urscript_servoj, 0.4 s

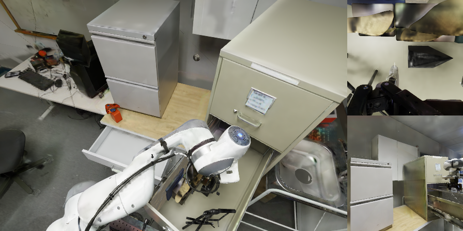R joints -42 6 -1 -82 4 85 62, 434 -377 340, 2 8 -100, 97 -25 0, 82. Camera 96 -345 1110, 58 25 -77, 40 -92 0
servoj([-0.7273, 0.1007, -0.0222, -1.4302, 0.0698, 1.4922, 1.0788])
rq_move(0)

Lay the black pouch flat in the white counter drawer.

servoj([-0.7343, 0.1266, -0.0328, -1.4353, 0.0397, 1.5397, 1.0567])
rq_move(2)
